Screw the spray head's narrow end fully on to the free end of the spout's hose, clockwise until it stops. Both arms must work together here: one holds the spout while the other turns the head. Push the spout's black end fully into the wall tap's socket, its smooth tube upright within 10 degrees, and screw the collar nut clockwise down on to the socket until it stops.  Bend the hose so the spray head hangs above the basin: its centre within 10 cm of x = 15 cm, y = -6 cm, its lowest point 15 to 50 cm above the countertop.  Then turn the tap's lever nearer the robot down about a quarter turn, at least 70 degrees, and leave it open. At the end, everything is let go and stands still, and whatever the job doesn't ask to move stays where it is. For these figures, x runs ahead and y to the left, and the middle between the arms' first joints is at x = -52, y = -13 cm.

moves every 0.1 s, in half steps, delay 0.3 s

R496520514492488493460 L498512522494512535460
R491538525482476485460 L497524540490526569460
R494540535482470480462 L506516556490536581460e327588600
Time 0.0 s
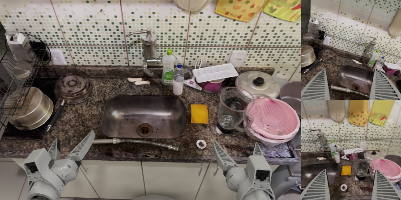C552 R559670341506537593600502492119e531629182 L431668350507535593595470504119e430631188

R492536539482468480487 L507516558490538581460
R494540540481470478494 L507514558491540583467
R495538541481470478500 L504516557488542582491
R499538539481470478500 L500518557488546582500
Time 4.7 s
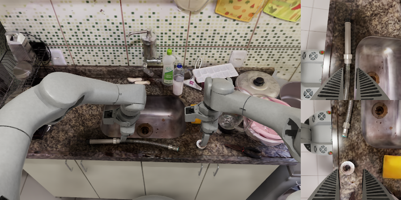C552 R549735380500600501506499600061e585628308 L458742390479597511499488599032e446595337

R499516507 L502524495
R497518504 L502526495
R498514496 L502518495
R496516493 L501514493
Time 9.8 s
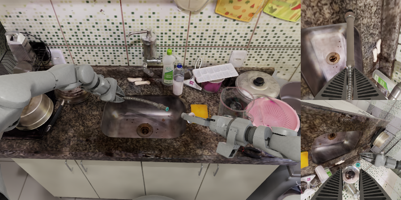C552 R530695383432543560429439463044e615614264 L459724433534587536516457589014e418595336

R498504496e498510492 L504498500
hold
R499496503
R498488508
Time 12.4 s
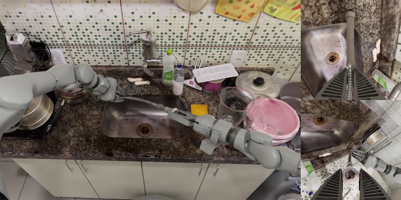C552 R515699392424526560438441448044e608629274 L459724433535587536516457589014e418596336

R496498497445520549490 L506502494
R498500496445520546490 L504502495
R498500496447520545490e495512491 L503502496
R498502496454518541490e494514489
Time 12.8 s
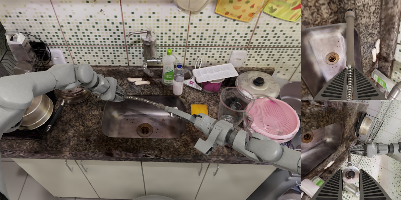C552 R515699392426524562458411484044e607630274 L459724434535586536516456589014e418596336

R499512489457516538490
R500510491475508521490
R500506496491502505490
hold
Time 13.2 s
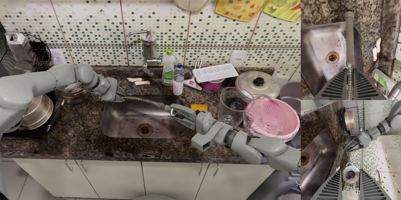C552 R514698393427523564488403521044e607631273 L459724433535586536516457589014e418596336

hold
hold
hold
R501500502484508516509
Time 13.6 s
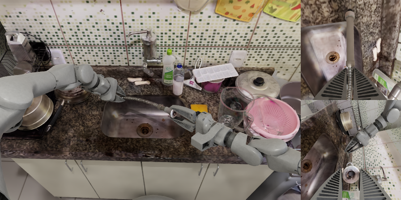C552 R514699392427524564494404529044e607631273 L459725433535587536516457589014e418596336

R501500502466514530500
R501502497455516539500
R501502497452518542500
R501502497449520544500
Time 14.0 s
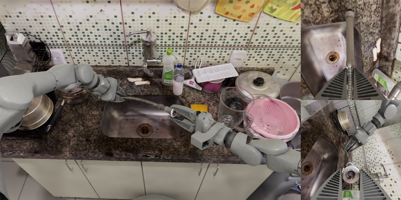C552 R514698392428524565502407537044e607632273 L459724433535586536516457589014e418596336

R500504496445522546500
R499506494443522550500
R499510489439522552500e501508481
R497514486438522553500e502506478
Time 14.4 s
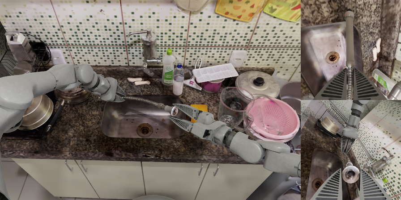C552 R515697394430525567540436566044e607632272 L459724433535586536516457589014e418596336

R498512488439524552500
R500510491442522548500
R500506496444522547500
R501504497447520545509
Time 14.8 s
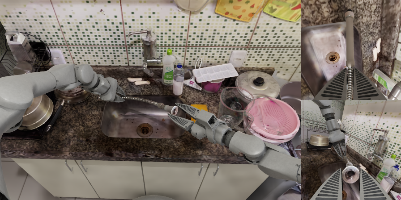C552 R515697393431527567565482574045e607633270 L459725433535587536516457589014e418596336

R498502496451518543500
R499500498455518539500
R498498501458516535500
R498498501477508520500
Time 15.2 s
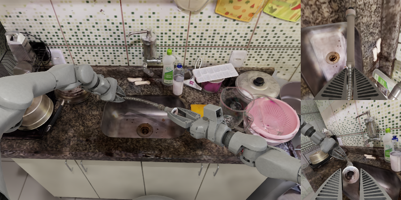C552 R515699392432530567573535559045e608631269 L459725433535587536516457589014e418596336

R499496503496502505500e497508495
R501496502e497508495
R500512491
R499512494
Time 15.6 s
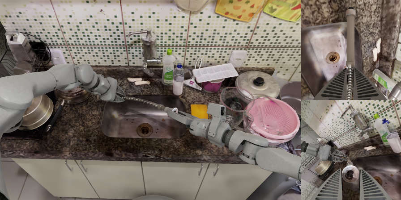C552 R515697394432531566568560542045e608631269 L459725433535587536516457589014e418596336

R499510494
R499508494
R500508496
R500508496
R500508496
R500506496
R501504497
hold
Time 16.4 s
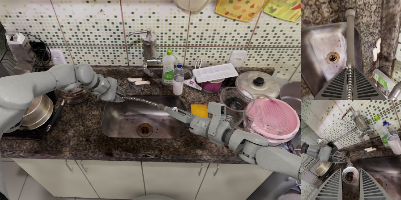C552 R515698393432532566568560542045e608631268 L459725433535587536516457589014e418596336

hold
R502502499498500501524
R500502500500500500524
R500500500500500500514
hold
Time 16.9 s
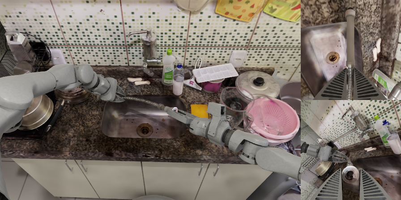C552 R515698393432532566568560542055e608632268 L459725433535587536516457589014e418596336

hold
hold
hold
R514492488
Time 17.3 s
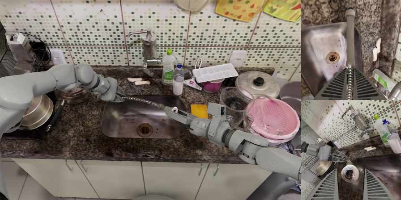C552 R515698393432532566568560541068e609631267 L459725433535587536516457589014e418596336

R528484476
R537482468
R537484468
R524490482 L507456505503490485490
R511496494 L515412510503480469490
L507386517505474463490
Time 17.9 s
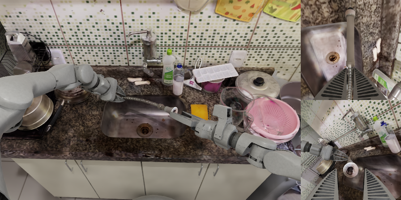C552 R520696388432532566568560542068e611627264 L459725433535587536516457589014e417596336

L502386517505474463490
R497494520497506506500 L504392516504474461490
R494490540493512513500 L503394519504472461490
R492486552494516515500 L506406519503472460490
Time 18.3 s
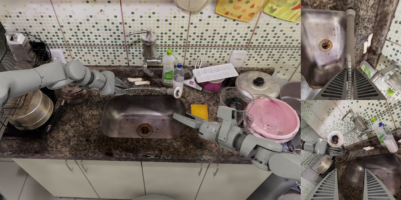C552 R522695386432532566569560541068e612625263 L464708434548577543495454589014e406589333

R492480557496516514500e483532514 L511414524503472460490
R494474560497516515500e481534515 L515428524504472457490
R494486551494514517500 L519436522504472457490
R492484552493514516500 L521442521504472457490
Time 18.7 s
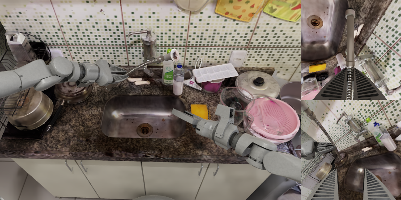C552 R521694394436530571566568531068e610629265 L467685440559557557461458582014e393585326

R494474560496516514500 L523440521503474455490e480538484
R494468563497516515500 L522440520503474455490e486540487
R497466565497518515500 L519452517501472456490
R497466565499518514500 L524454519500476459490
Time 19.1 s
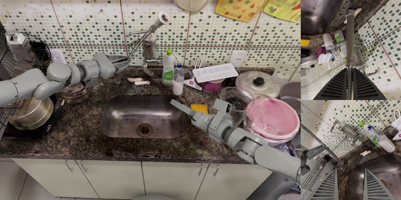C552 R520695402441528575561577519068e606635268 L472668446561535571434473570014e388589323

R497464565500516516500e470532521 L530450525504478461490
R500470546501510511500 L533466530503484473490
R500488516 L536480533501492481490
R502490508 L533492543500496491490
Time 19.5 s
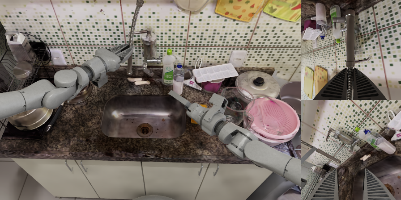C552 R519691413447525581554583510068e603639271 L474657452553516583417494555014e389596323

R505486509 L533498548
R505486509 L536502549
R503486510 L536504549
R502490508 L524506528
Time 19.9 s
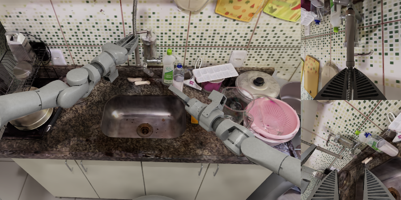C552 R518691414448525582553584509068e601641272 L479654460551512585414501551014e395599327

R503494505 L513506507
R502496504 L504504498
L502504499
L502504499
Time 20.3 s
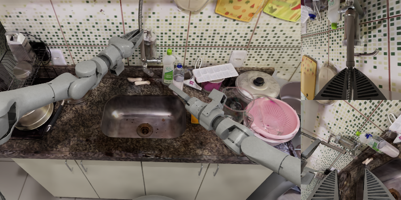C552 R519690415448524582553584509068e601641272 L484653467551512585414501551014e403601331

hold
hold
hold
hold
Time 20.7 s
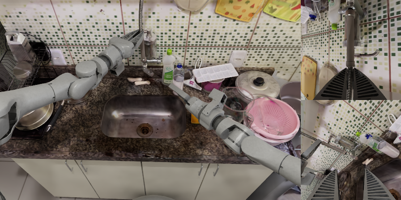C552 R519689415448524582553584509068e601641272 L484654467551512585414501551014e404601331

L506508506499500503490
L509514513496500505490
L509518513
L507512512
L504516507497500499490
L503518501
L502520499
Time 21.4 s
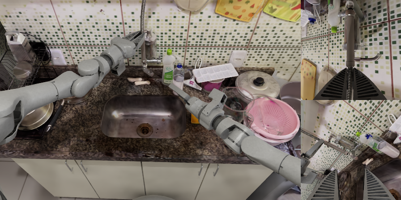C552 R519689415448524582553584509068e601641272 L486657469551515585414500551014e406601332

L502518499
L502516499
L500508500
L502506499
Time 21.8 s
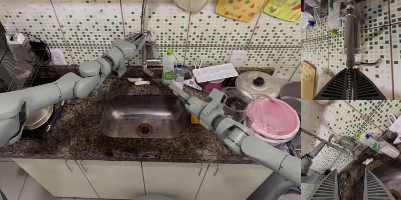C552 R519689415448524582553584509068e601641272 L486661470551516585414501551014e408603333

L502508499
L502510499
L500512500
L501510497
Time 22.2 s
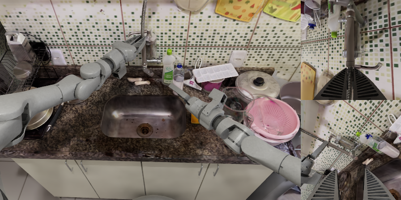C552 R519689415448524582553584509068e601641272 L486663470551516585414501551014e409605333

L501510497
L501510497
L501510497
L501510497
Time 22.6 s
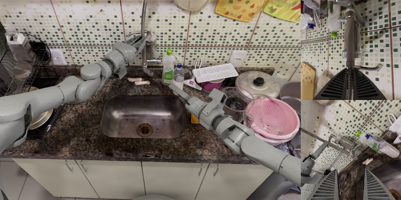C552 R519689415448524582553584509068e601641272 L486663470551515585414501551014e410605333

L500510496
L500508496
L501508497
L501508497
L501508497
L501508497
L501508497
L501508497
L501508497
L501508497501500502531
L501508497501500502531
L499504498501500502525
L497492504500500500505
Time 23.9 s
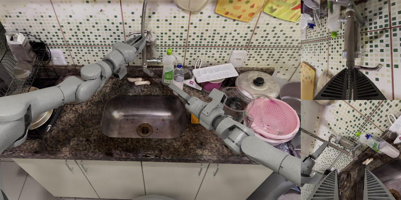C552 R519689415448524582553584509068e601641272 L486664470551515585414501551019e410606333

L497492504
L499492503
L501494502
L490498485
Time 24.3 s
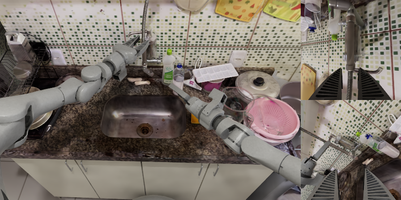C552 R519689415448524582553584509068e601641272 L486665469551516585414500552043e410606333

L481502469498496501500
L482520471495488503500
L490532478490484503500
L501554486484478504500
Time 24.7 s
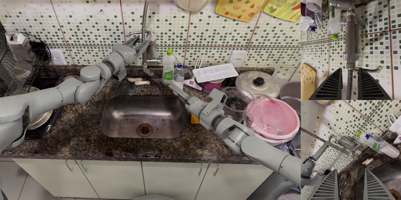C552 R519689415448524582553584509068e601641272 L485665467550516585414501551043e409606332

L505562493480474504500
L518566492478472505500
L519564494478472505500
L521560493481476506500
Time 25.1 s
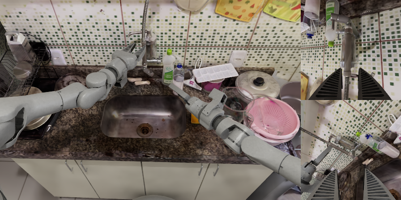C552 R519689415448524582553584509068e601641272 L482673465537524590407502538043e407605332

L515554494484478504500
L515546494486482503500
L512530493492490502500
L508526493492492502500
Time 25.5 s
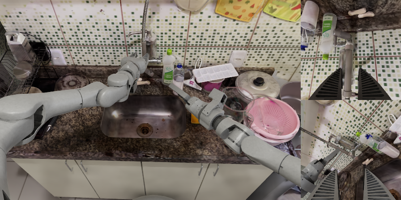C552 R519689415448524582553584509068e601641272 L483685464516538591401502517043e418606335

L503528496491490500500
L504526495492492502500
L504524495494494501500
L503522496494494501500
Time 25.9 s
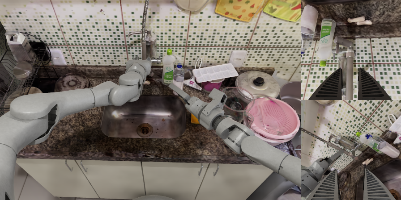C552 R519689415448524582553584509068e601641272 L485690464509543590400502509043e425607336

L502520495494494501500
L503518494494494501500
L503518496496494500500
L503518496496494500500
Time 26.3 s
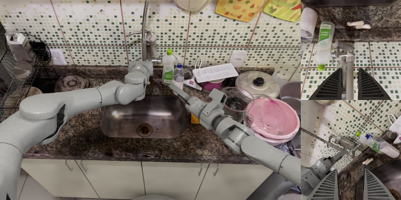C552 R519689415448524582553584509068e601641272 L485693464505546588400501505043e429608336

L502514495
L502510495
L500508496
L500508496
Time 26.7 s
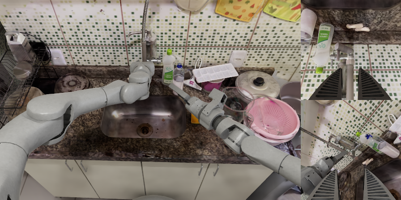C552 R519689415448524582553584509068e601641272 L486694464502548588400501502043e433608336

L498508496
L499506498
hold
hold
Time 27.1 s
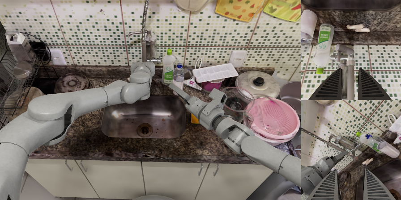C552 R519689415448524582553584509068e601641272 L485695463502548587400501502043e433609336

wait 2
L500508509
L500518521
L501520522
L503520519
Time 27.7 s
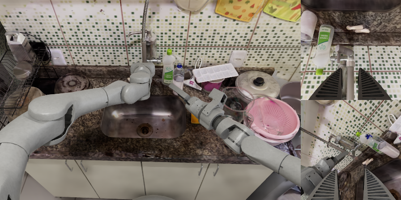C552 R519689415448524582553584509068e601641272 L485696464501549587400501501043e435609335

L504512511
L505510509
L503510510
L504508507
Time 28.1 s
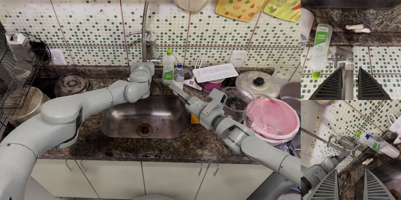C552 R519689415448524582553584509068e601641272 L485699468501549587400500501043e441611335

L503508505
L504508507
L502508508
L504504503500502500495
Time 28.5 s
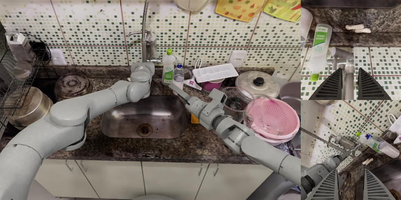C552 R519689415448524582553584509068e601641272 L485701470501549587400501501043e446612333

L504502500500502500495
L502500499500500500495
L500498500501500502495
L500498500501500502495
